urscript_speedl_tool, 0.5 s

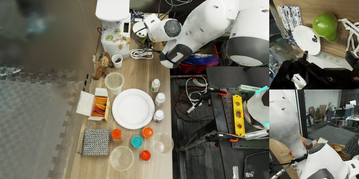R 60 757 727, -25 76 60, -19 57 -80, 81. Camera 854, 0 89 45, 100 0 0

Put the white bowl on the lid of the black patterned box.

speedl(in_tool([0.000, 0.001, 0.000, 0.00, 0.00, 0.00]), a=5)
rq_move(0)
